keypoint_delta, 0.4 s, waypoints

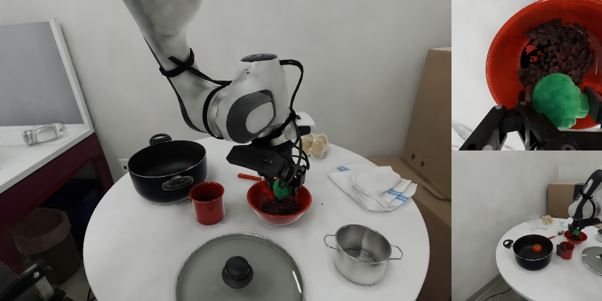R 114 388 530, 17 98 12, -73 4 68, 58. Camera 456, -4 44 90, 100 8 0

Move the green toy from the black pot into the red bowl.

R509526511475500532536496478
